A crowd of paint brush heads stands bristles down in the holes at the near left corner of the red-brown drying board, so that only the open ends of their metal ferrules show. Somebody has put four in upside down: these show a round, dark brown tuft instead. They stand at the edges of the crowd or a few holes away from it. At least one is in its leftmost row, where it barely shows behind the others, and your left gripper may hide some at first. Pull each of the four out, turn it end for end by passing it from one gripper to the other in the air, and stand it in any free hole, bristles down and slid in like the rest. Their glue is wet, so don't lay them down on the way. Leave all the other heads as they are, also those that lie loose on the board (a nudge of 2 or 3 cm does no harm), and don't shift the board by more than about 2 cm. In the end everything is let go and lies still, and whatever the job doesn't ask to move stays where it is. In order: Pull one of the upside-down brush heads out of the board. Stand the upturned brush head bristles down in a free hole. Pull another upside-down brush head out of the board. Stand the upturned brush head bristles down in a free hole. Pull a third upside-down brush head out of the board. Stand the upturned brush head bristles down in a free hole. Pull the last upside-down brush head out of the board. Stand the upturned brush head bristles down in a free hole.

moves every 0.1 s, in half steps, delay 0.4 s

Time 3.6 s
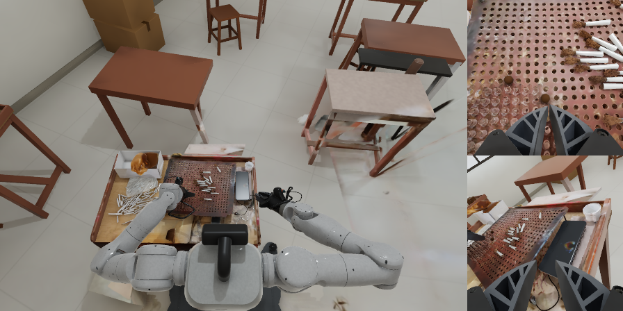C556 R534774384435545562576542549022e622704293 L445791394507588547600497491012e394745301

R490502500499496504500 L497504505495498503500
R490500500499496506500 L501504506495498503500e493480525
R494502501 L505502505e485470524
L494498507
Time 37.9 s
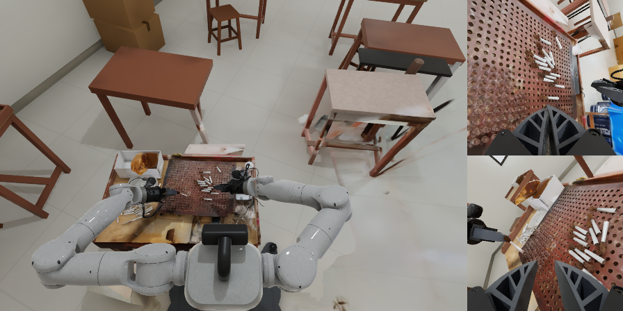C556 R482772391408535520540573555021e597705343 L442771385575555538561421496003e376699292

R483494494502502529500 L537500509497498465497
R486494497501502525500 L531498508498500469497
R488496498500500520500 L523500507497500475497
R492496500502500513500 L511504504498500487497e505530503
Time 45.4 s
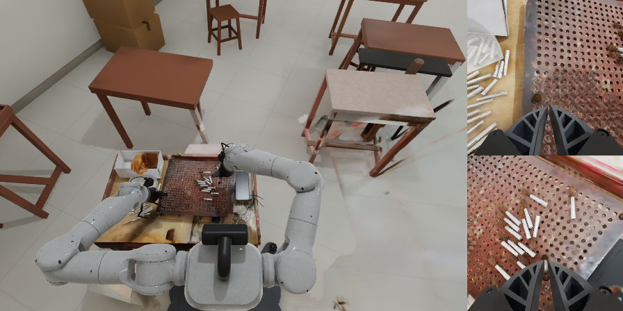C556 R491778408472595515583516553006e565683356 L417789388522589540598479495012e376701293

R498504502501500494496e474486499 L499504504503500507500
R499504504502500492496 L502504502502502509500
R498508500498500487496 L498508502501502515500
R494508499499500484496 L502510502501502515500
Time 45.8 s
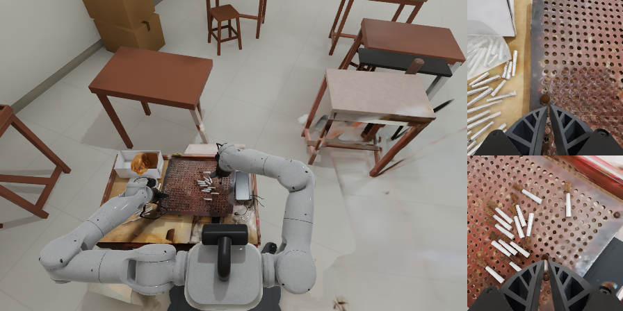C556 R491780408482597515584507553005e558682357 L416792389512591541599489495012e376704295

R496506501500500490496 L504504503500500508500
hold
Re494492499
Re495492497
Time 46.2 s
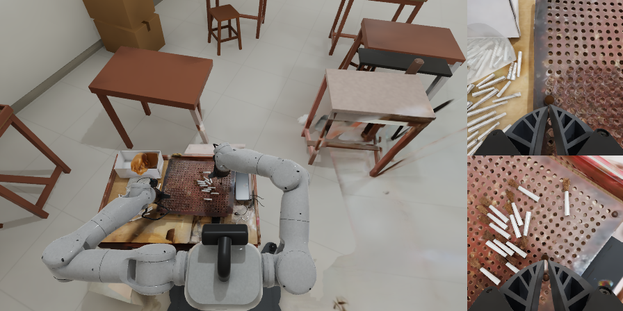C556 R490781409490598515585500553005e553681357 L416793389505591542600497494012e377706296

hold
hold
hold
R500502500502500500496 L499504504
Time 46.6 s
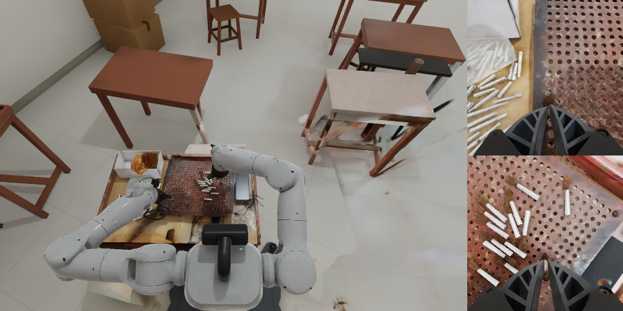C556 R490781409492599515585499553005e550680357 L416793389504591541600498495012e377707297

R498504498504500501496 L499510506
R501508496 L498514508
R502510498 L498518508
R502512500 L499520506
R502514500 L499520506
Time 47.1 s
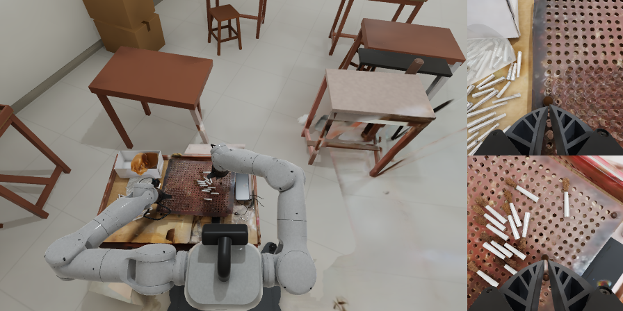C556 R490781409491598516585499553005e550680357 L416794390504591541600498495012e377708297

R500516500e488500500 L500518502
R500520500e486500499 L500514500
R502520502 L498508500
R502520502 L496506499
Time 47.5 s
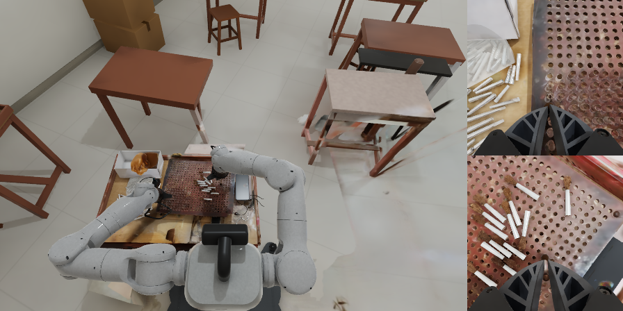C556 R490783409491598517585498553005e550681357 L416796392504591542600498495012e377710298

R500520500 L496504497
R500520500 L496504497
R500520500 L496504497
R500520500 L498502498
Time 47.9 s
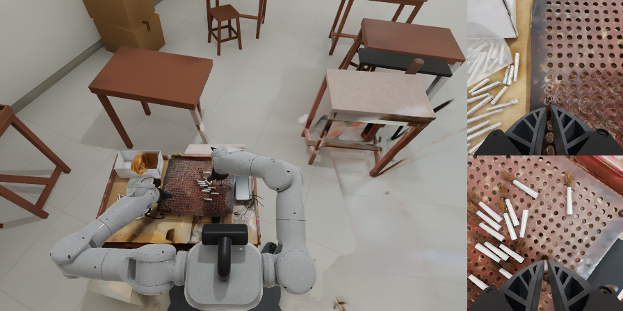C556 R490787409491598517585498553005e548682357 L417798392504591542600498495012e378712299

R500520500 L500502500500502500488
R500520500 L500502500500502500488
R500520500
R500518500
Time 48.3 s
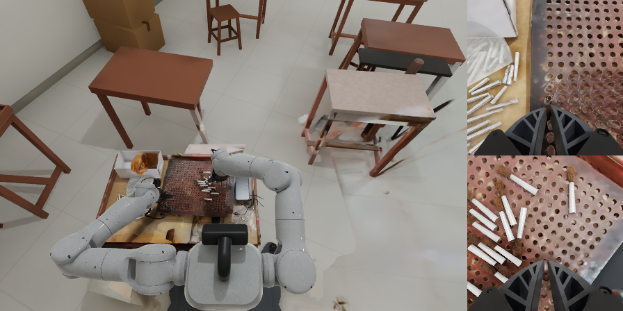C556 R490790409491598517585498553005e547684358 L417798392504591541600498494012e378712299

R500514498
R500508498e490496498
R500510498e488496498
R500510498
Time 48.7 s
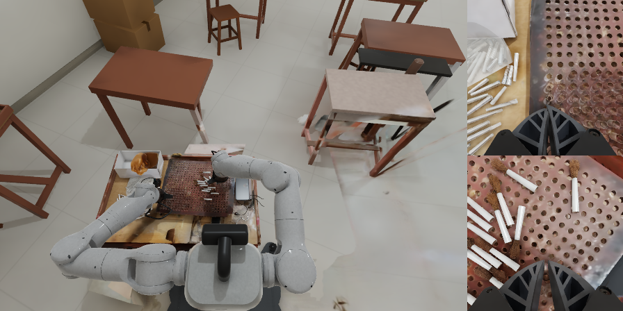C556 R490794409491598517585498553005e547686358 L417798392505591542600498494003e378712299

R500512498
R500512498
R500508498
R500506498
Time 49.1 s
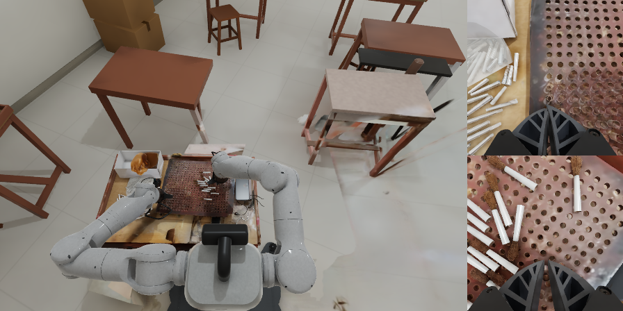C556 R490795409491598517585498553005e545686358 L417798392504591542600498494003e378712299

R500504498
hold
hold
hold
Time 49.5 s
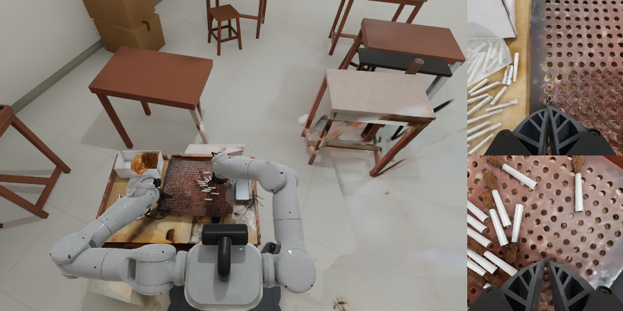C556 R490796409491598517585498553005e545687358 L417798392505591542600498494003e378712299

R500502498500500500514 L500498500
R500502498500500500512 L500496500
R500494498500500500509 L502488500
R500486500 L502480502
R500470502 L503468507
R499458504 L502460509
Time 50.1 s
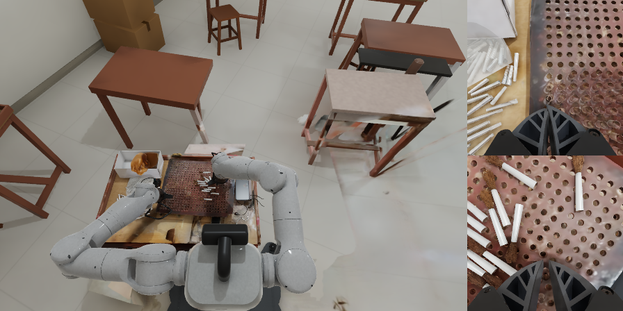C556 R490797409491598517585498553016e545687358 L417798392504591542600498493003e378711299

R497458504502500509505 L504454513
R498466502501500516505 L501452515
R499472496501500525500 L502454509
R495472495502502531500 L503454507
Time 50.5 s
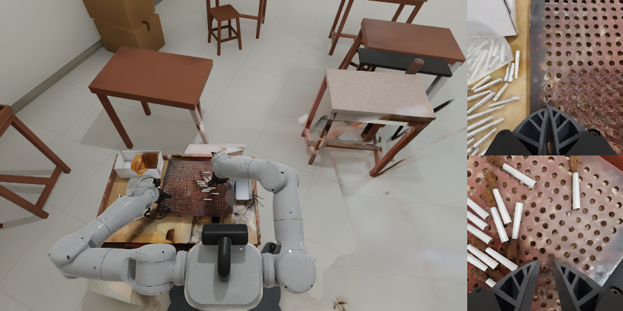C556 R490793408492598516585498553016e547684358 L417795390504592539600498494003e377710298

R496472489502502533500 L504450509
R496472487502500533500 L505446507
R497474485501500535500 L513450507504500491497
R495476487501500535500 L523454507502500480497
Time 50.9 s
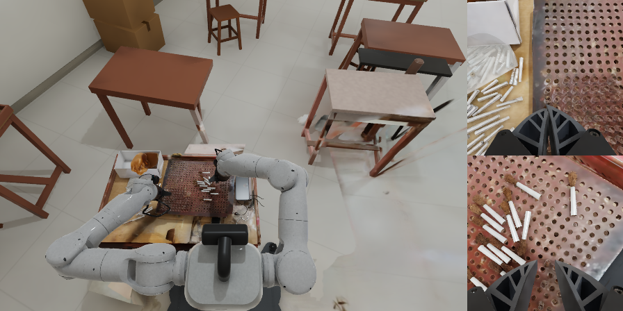C556 R489787408476595518584511553021e556681357 L416788391504591540600498494003e377707297

R495478485502500533500 L532464504500498469497
R493480482500500533500 L534468505501498464497
R494480480500502533500 L536476503500498461497
R493480482502502533500 L536482501498498461497
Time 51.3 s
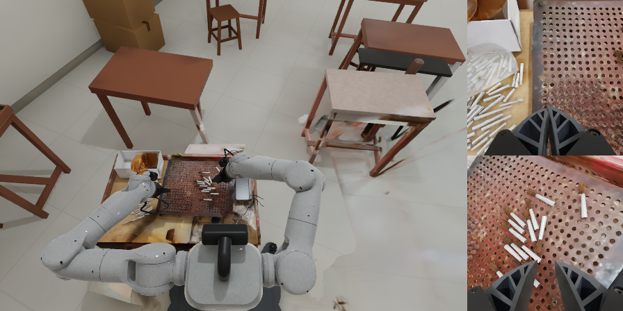C556 R488782405453587519578531554021e569681355 L419780391510591540599492493003e376704296

R494482480502500533500 L539486500498498461497
R493484482502500533500 L537488497497500463497
R493484482502500533500 L539490498497500463497
R492482480500500533500 L541490498498498461497
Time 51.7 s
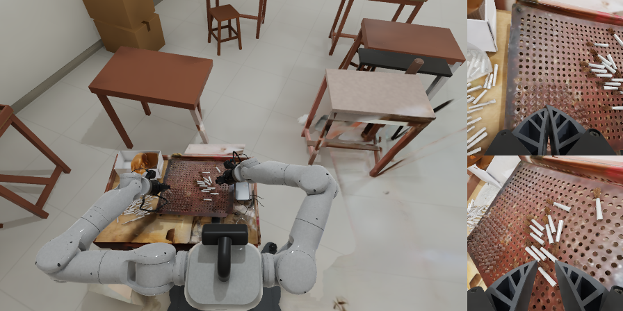C556 R486779402437575519571546554021e579684352 L425776392531586540595469494003e376700294

R492484480500502533500 L543490499498498461497
R491484482502502533500e532546484 L541492498498500461497
R492486480502500533500e527548485 L543492499498500461497
R489484484501500535500 L543494499496498460497
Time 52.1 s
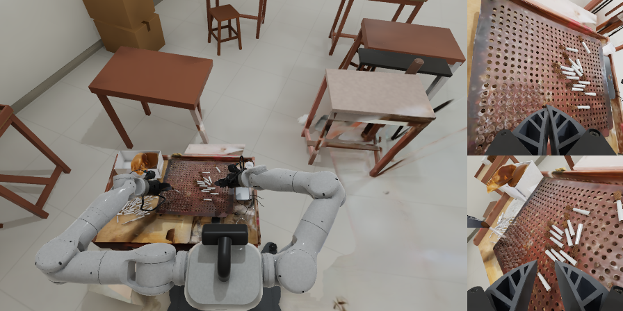C556 R484776398421558519557560555021e587690349 L433774391553575538583444495003e376700293

R489486485502502533500 L543492499496498460497
R490488488502502531500 L543494499498500461497
R489490485502500533500 L543494499498500459497
R488490489502502533500 L543496499498500461497
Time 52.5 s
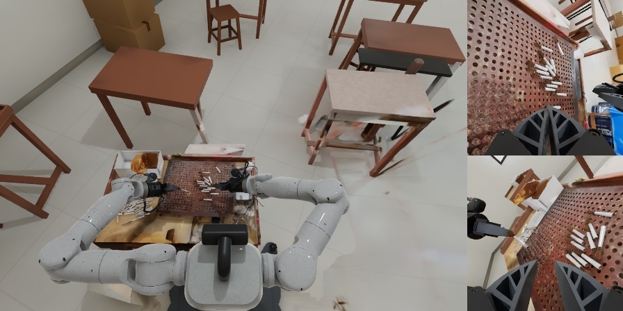C556 R481772392408534519539573556021e592700346 L442772390574556537562421497003e376704295

R487494491500502529500 L539496500497500465497
R487494495501500525500 L535496499498500469497
R490496500502500521500 L529496500499500475497
R495498503502502511500 L518498500501500486497
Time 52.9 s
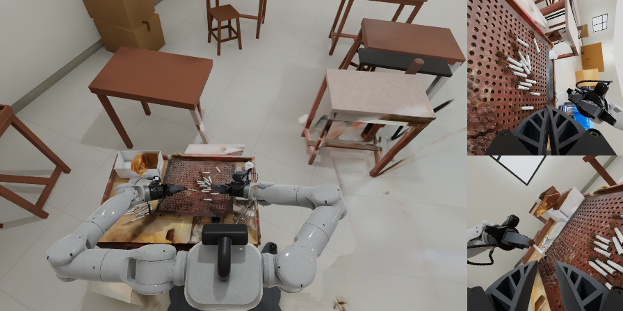C556 R479770389403511520521580557021e592709346 L450771390587534536537407499003e377711297

R497498505500502508500 L514496501501500486497
R497494505500500508500 L516494501500500482497
R497498505500500508500 L516496501499500484497
R497496505502502509500 L514496501499500485497
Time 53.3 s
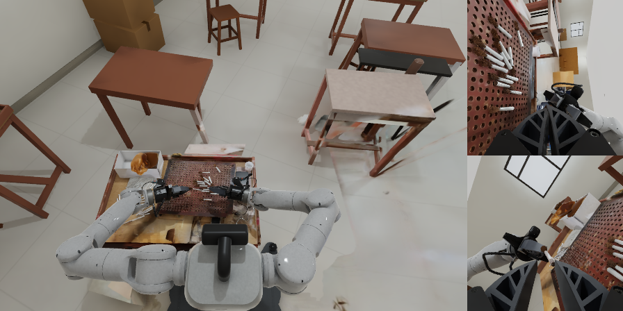C556 R477769388402498519510582557021e590716346 L455770389591520536521402500003e379717299

R497498504501502506500 L512494500500500488497
R499496504 L512496500501500484497
R499496506 L512494502500500482497
R499496504 L512498500499500485497
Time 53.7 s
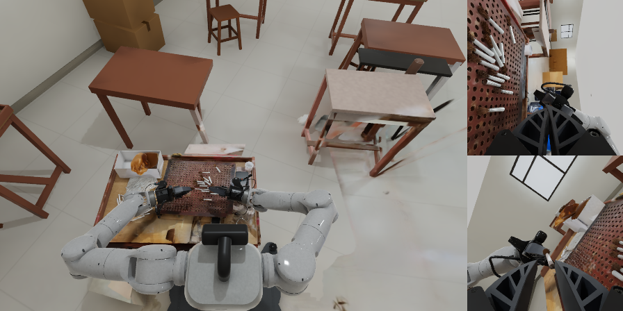C556 R476769388402492519505582557021e589718346 L458770389593510536510401501003e380721300

R499496504 L508496502500500492497
R501498504 L504496503
R502498502 L502494502
L502492502
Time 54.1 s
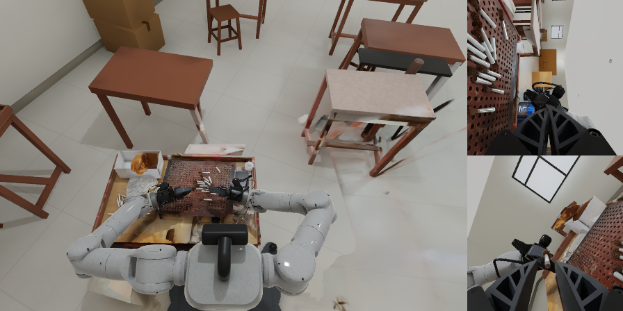C556 R476769388402491520504582557021e589720346 L459770389593501536500400502003e382725301

L502492502
L502494502
L502494502
L502496502
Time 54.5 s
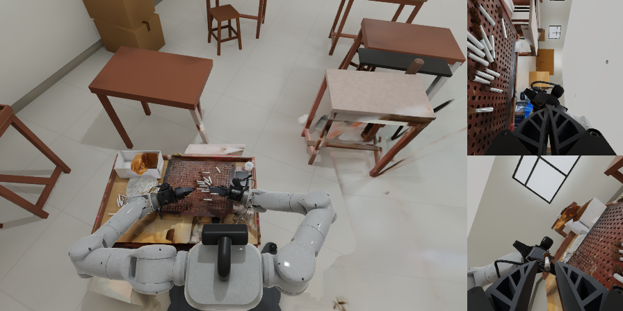C556 R476768388402491520504582557021e589719346 L460770389593500536499400502003e382726302

L500496502
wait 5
R494500501501498496500
R485498501501498494500
R488498500
R489502496
R488504498
R488504500
R490504500
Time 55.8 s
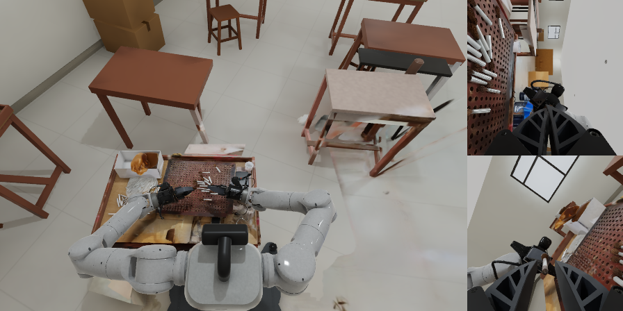C556 R475768389402493520506582558021e588719346 L460769389593499536499400502003e382726302

R492502500
R492502500
R492502500
R494504501500500500480
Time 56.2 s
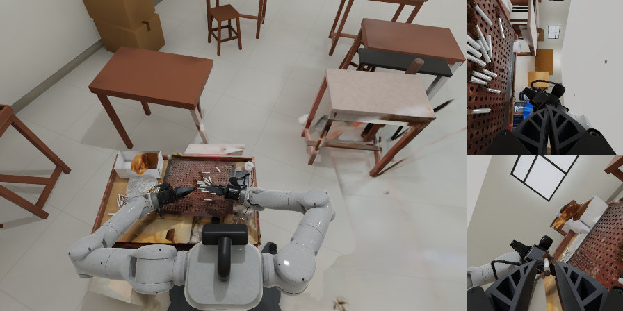C556 R473768389402493519505582558021e587719347 L460769389593499536499400502003e382726302

R496504501500500500480
R498502500500500500491
R498502500500500500495
R498502500498500500495
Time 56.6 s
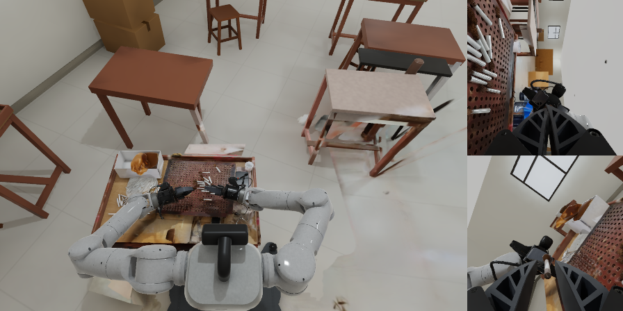C556 R471768389402493519505582558009e586719348 L460769389593499536499400502003e382726302

R498502498498500500495
hold
hold
hold
hold
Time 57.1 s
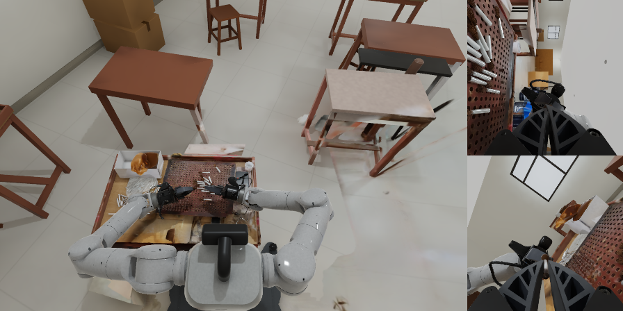C556 R471768389402493519506582557006e586719348 L460769389593499536499400502003e382726302

L502500500500500500519
L502500500500500500519
L502500500500500500514
hold
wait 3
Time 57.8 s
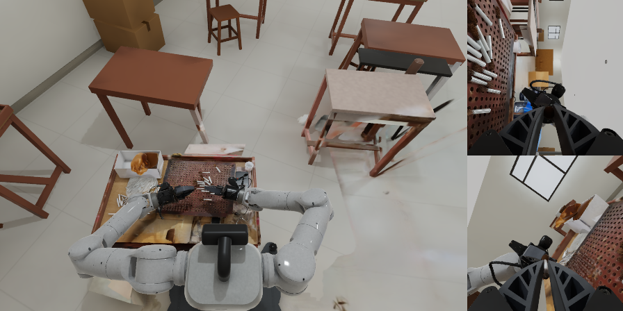C556 R471768388402493519506582557006e586719348 L460769389593500536499400502021e382726302

R506498501500500490495 L494500501
R512494502500500480495 L488500500
R523486507502500472495 L473500501
R529488508501500465495 L465502501
R534488515499500463495 L454502503
R535490517499500463495 L451500502
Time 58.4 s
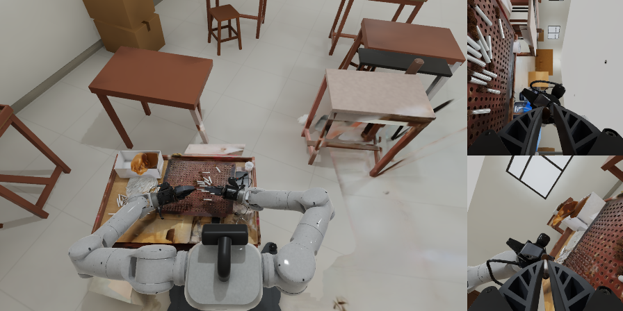C556 R471769388402499519510582556006e587716348 L459769390593499536498400502021e382726302

R536492522501500464495 L449498502
R534494521499500465495 L449496502
R532494523499500465495 L454496503
R530496524501500464495 L458496504
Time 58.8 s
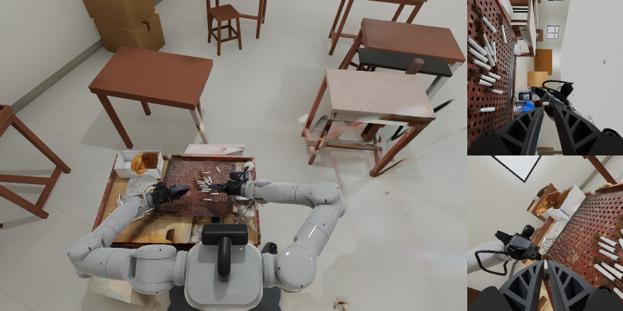C556 R478768391406527519533576556006e592702346 L451769390593499536498400502021e382725301

R526498524501500464495 L469498502
R524500523499500463495 L477498502
R525504526499500463495 L490500500e496486507
R525504529502500462496e471470511 L494500499e496486507
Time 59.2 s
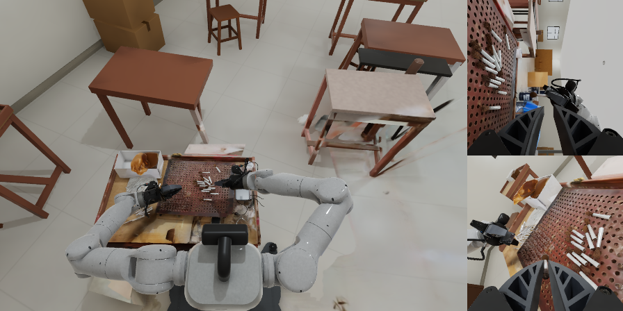C556 R485768395416551518552565555006e592691346 L443767390593499536498400502021e381723302

R523508529502500462496e465474513
R515504527501500465496 L496498501
R515510527501500464496
R517514528499500463496
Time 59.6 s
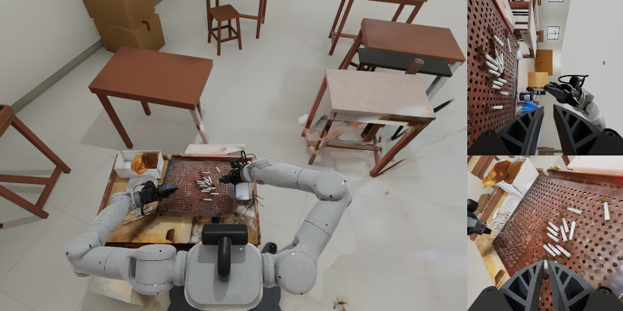C556 R490770399431570517566552554006e588683347 L440767390593499536499400502021e381722302

R513518525499500463496
R510518522500500467496
R505514515500500478496
R502512513502500480496
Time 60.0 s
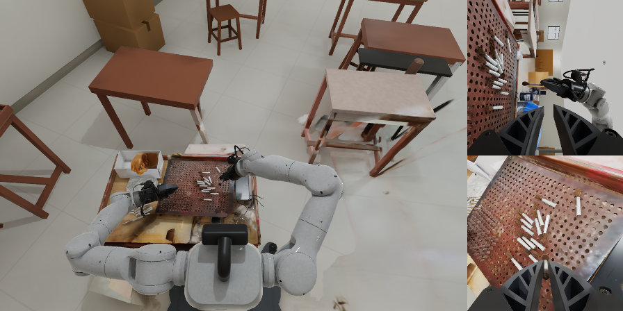C556 R495773404455588516579530554006e578678351 L440767390593499536499400502021e381722303

R500514508500500480496 Le498488508
R497512505499500484496 Le498488508
R499510506501500486496 L500496502
R499508504500500490496
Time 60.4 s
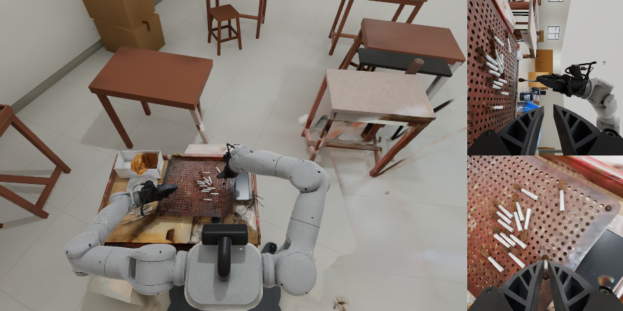C556 R497777407473595516583514554006e567676354 L440767390593499536499400502021e381721303

R497508504500500490496 L500504498
R499508504501502486496
R495508503499500484496
R496506501500500492496
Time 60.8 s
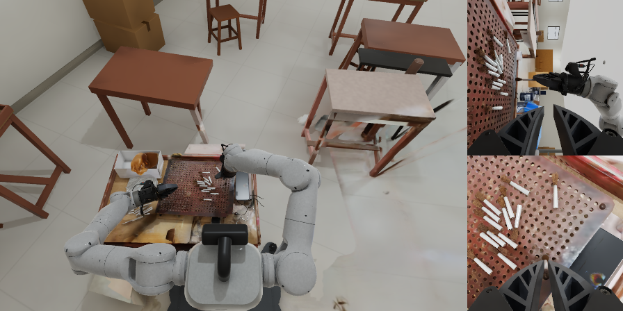C556 R497779407483597515584506554006e559676355 L440767390593499536499400501021e381720303

R497502504
Re490490498
Re490490498
hold
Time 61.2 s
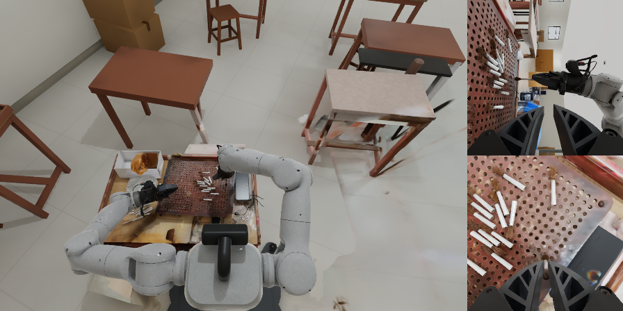C556 R496780408491598515584499554006e554676356 L440767390593500536499400502021e381720303

hold
hold
hold
hold
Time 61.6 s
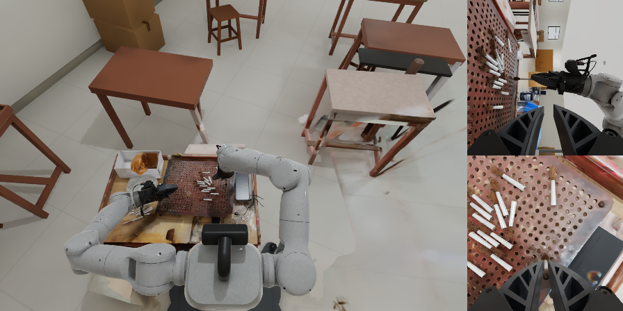C556 R497781408492598515584499554006e552675355 L440767390593500536499400502021e381720304

R500502500498500500496
R498504500
R500506502
R500506500
R500508500
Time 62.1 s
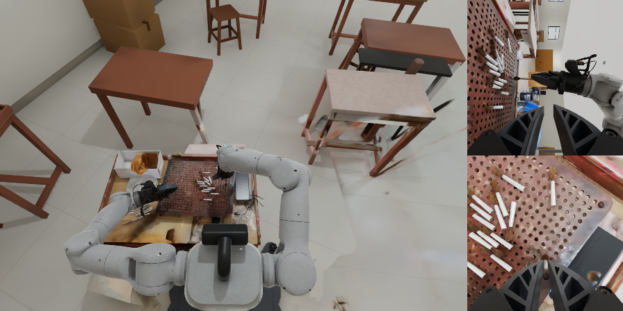C556 R496781408491598515584499554006e552676355 L440767390593500536499400502021e381720304

R500512500e486498499
R500516500e484500501
R502518500
R502520500
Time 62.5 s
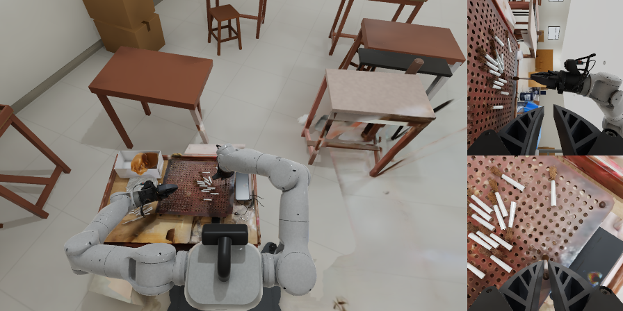C556 R496782408491599515585499553006e551676356 L440767390593500536499400502021e381720304

R500522498
R500520500
R500520500
R500520500
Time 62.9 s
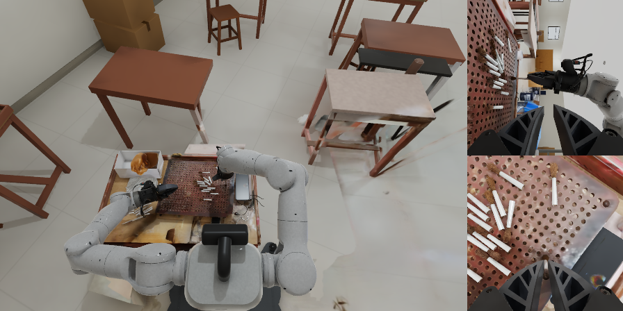C556 R496785408491599515585499553006e550677356 L440767390593500536499400502021e381720304

R500522500
R500522500
R500522500e485508501
R500518500e485506501
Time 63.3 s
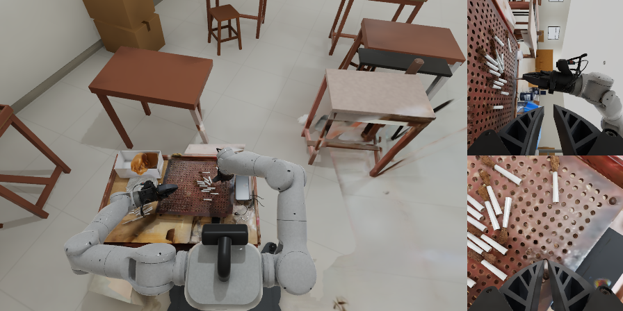C556 R496789408492599515585499553006e549679357 L440767390593500536499400502021e381720304

R502516500
R502514500
R500508498
R500508500
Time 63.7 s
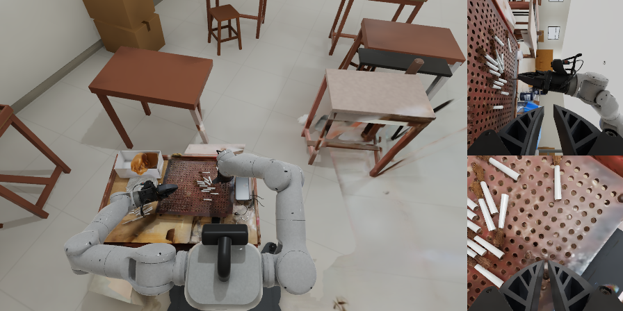C556 R496792408491599515585500553006e548681357 L440767390593500536499400502021e381720304

R500510500
R500512500
R500510500
R500506500
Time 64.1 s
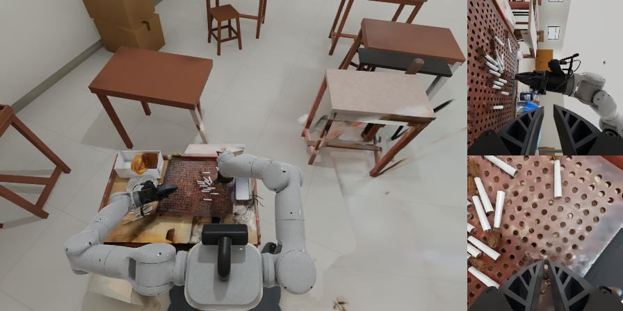C556 R496795408491599515585499553006e547682357 L440767390593500536499400502021e381720304

hold
hold
hold
R500502500498498500514
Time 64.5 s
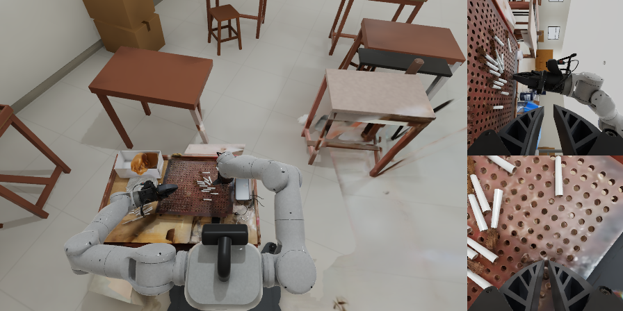C556 R496796408492599515585499553006e547683358 L440767390593500536499400502021e381720304

R500502500498498500512
R500500500500500500508
hold
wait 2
R500494500
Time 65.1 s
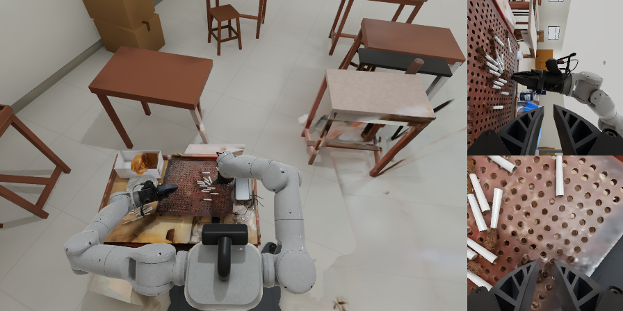C556 R496797408492599514584499554016e547684358 L440767390593500536499400502021e381720304

R500488500
R500476500
R500468500
R506456501500500500514
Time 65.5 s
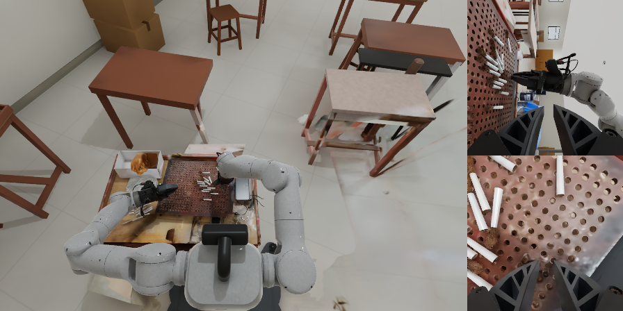C556 R496796408492599514584499554016e547683358 L440767390593500536499400502021e381720304

R513448498500500500514
R518444500500500500508
R523448498
R521454498
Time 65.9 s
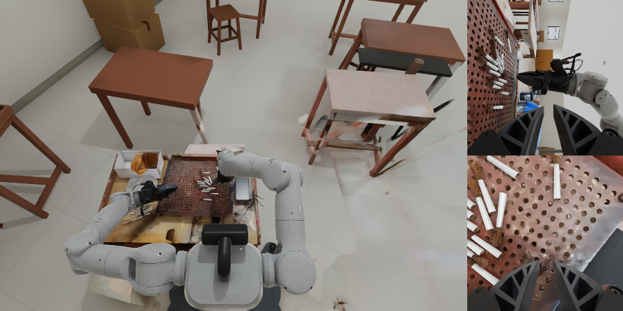C556 R497790408492599514584499554022e548679356 L440767390593500536499400502021e381720304

R517458497
R509468498
R502476498
R498488498e493484493
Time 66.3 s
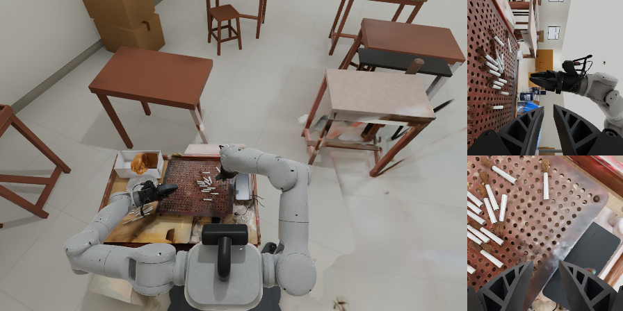C556 R501780408492599514584499554030e552672354 L440767390593500536499400502021e381720304

R496496497e491488494
hold
hold
hold
